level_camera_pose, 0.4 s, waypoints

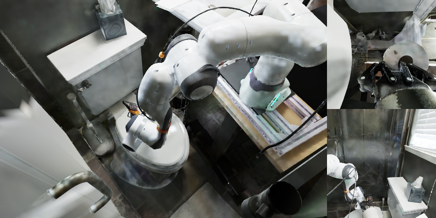R -12 933 663, 43 9 90, 6 -100 7, 42. Camera 1161, 0 85 53, 100 0 0
R497733416543509590506400507042

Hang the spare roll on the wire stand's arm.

R499734419541507591505400506005
